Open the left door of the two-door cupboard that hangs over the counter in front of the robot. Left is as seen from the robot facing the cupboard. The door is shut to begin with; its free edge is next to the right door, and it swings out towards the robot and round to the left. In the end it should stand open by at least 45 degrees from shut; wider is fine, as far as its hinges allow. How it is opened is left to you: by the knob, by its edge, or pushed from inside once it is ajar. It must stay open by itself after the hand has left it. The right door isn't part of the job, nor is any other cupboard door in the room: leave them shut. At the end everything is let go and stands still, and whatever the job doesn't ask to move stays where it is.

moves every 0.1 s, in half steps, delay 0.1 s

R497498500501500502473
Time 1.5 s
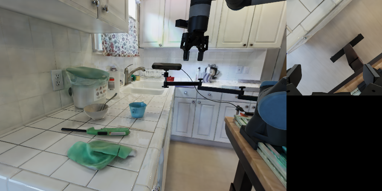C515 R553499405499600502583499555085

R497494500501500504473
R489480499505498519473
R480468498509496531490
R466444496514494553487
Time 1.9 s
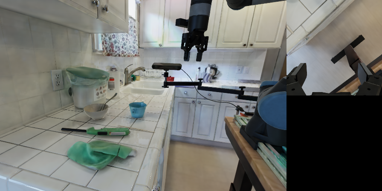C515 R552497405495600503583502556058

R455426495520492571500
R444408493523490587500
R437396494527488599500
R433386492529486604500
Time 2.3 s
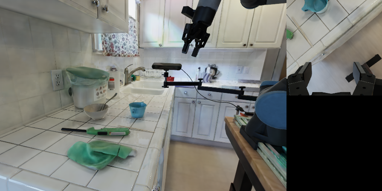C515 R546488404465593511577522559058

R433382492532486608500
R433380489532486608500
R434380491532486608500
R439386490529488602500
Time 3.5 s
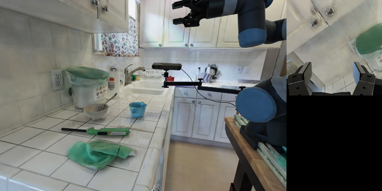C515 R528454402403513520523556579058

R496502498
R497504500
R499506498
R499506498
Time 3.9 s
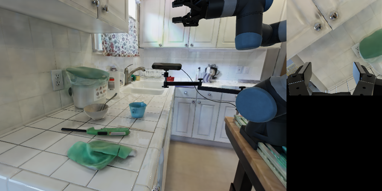C515 R527453402402510519521557580058

R499506498
R500504500
hold
hold
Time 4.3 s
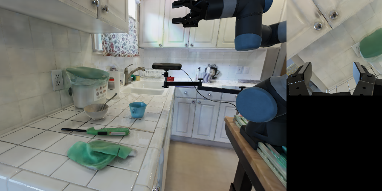C515 R527454402402510519521557579058

hold
hold
hold
hold
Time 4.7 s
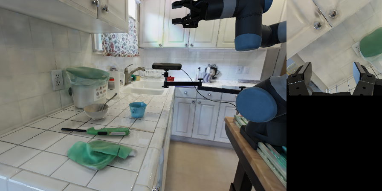C515 R527454402402510519521557579058

R494496499497500500500
R486494498496500501500
R452486500484502505500
R419478500472504510500
R372466502454506516500
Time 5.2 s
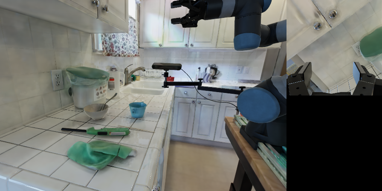C515 R524453402402510519521560577058

R336460502441508522500
R304456504429510526500
R287456505423510528500
R279460507420510528500
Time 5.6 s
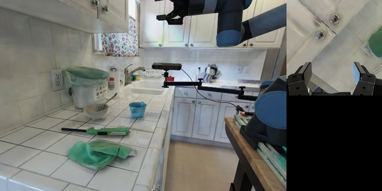C515 R505448404402507520518579558058

R277464511418510529500
R286472516423510528500
R297478518426510525500
R322484521436508522500
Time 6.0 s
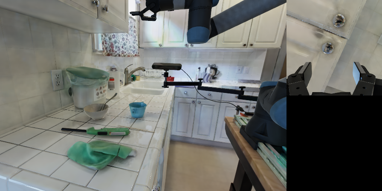C515 R479444406403503523510595529058

R345490520444508519500
R378494517457506516500
R404496514466504512500
R433498509476502509500
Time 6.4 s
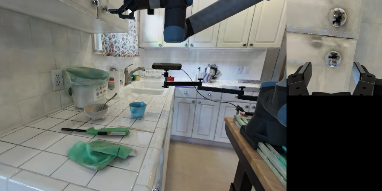C515 R462442409403501526503600507058

R455500505485502507500
R473502501491500505500
R483502498
R490502497
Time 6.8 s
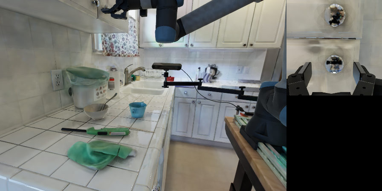C515 R457442410404500527500600501058

R495502497
R495502497
R496502495
R498500497
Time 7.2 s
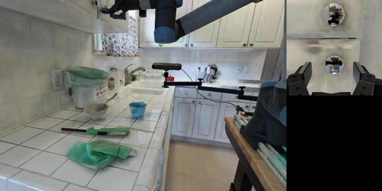C515 R457442410404500526500600500058

hold
hold
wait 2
R491502505500500500495
R481502505500500500495
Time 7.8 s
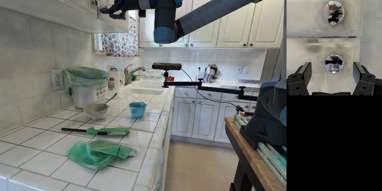C515 R456442409403500526500600500058

R471504508500500500489
R462504510500500500489
R465504510500500500486
R471504508499500498487
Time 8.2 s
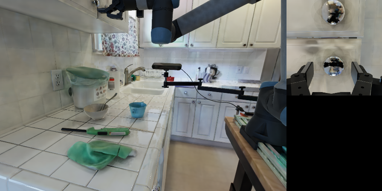C515 R453442410403499526499600500048

R479504506499500498487
R487502503499500498488
R492502503500500497490
R496502501502500499491
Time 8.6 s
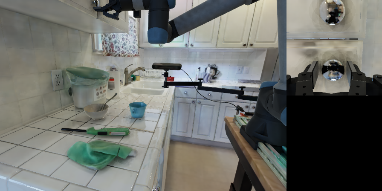C515 R451443411403500526500600500036

R498502501502500499491
R498502501500500500492
R504502499500502500487
R509500498500502500488
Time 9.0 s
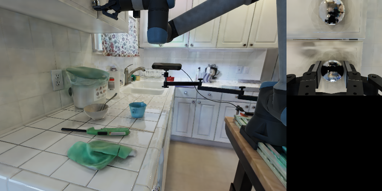C515 R450443411403500526500600500030

R528500490500504500489
R548500483500506500489
R573500470500510500489
R595500458500512500490
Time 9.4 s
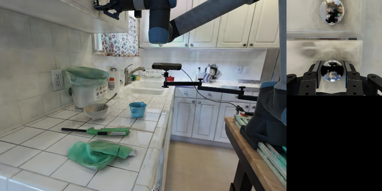C515 R454443410404500528500600500030

R609500447500514500490
R615500439500514500490
R618500430500514500490
R617500423500514500490
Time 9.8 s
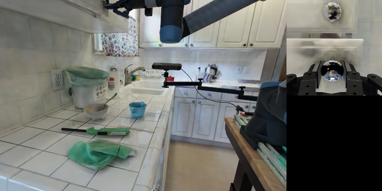C515 R466443404406500534500600500030

R615500417500514500490
R611500412500514500490
R606500406500514500490
R603500401500514500490
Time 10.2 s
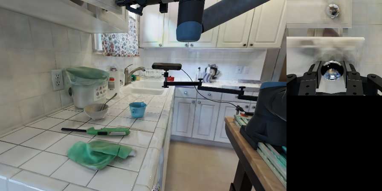C515 R479443395408500540500600500030

R598500395500514500490
R594500390500514500490
R587500385500514500490
R582500381500514500490
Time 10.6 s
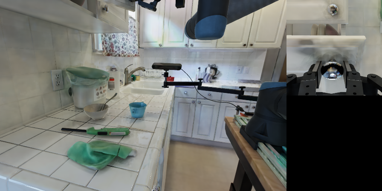C515 R490443383412500547500600500030

R576500376500514500490
R570500373500512500490
R562502372500512500490
R555502370500512500490
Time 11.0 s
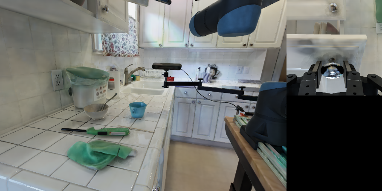C515 R499443369415500552500600500030

R545502380500512500490
R537502389500510500490
R526502413500508500490
R518502435
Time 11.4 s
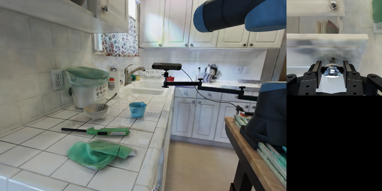C515 R505443355418500557500600500030

R509502460
R504502476
R500502487
R499502493
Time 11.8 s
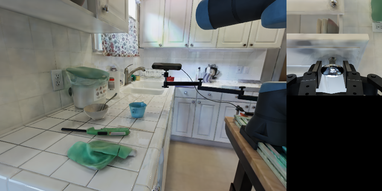C515 R506443351419500558500600500030

R499502496
R498502497
hold
hold
R498502497500500500514
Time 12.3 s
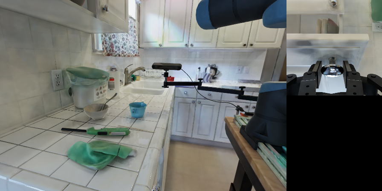C515 R506443351419500558500600500030

R499502496500500500512
R502502496500498500532
R505502493500498500532
R522502483500498500540
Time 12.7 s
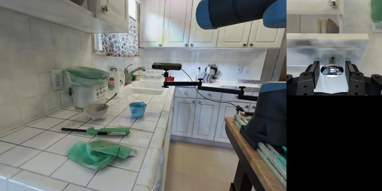C515 R506443350419500558500600500042

R539500472500500500536
R562500456500500500530
R580498447500500500523
R580498447500500500511
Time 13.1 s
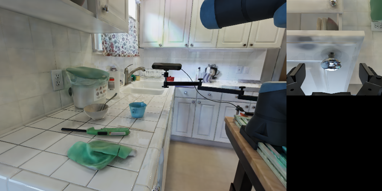C515 R511443346419500558500600500078

R577498452500500500507
R555498467
R538498480
R523498490
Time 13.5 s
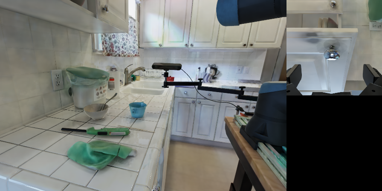C515 R518443341419500558500600500085

R513498497
R508498501
R506500501
hold
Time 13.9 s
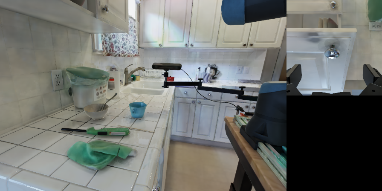C515 R520443340419500558500600500085

hold
hold
hold
hold
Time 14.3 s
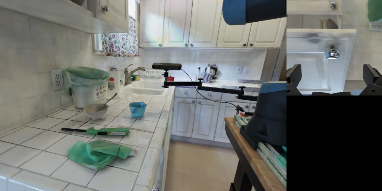C515 R520443340419500558500600500085

hold
hold
hold
hold
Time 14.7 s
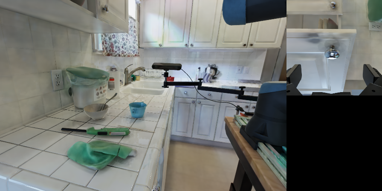C515 R520443340419500558500600500085

hold
hold
hold
hold
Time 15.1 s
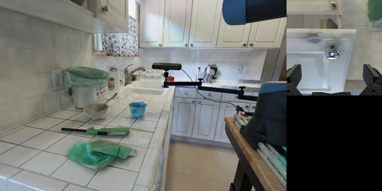C515 R520443340418500558500600500085

hold
hold
hold
hold
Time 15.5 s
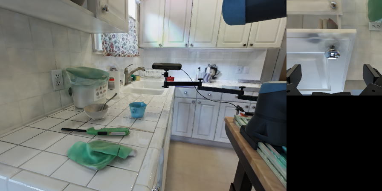C515 R520443340419500558500600500085

done
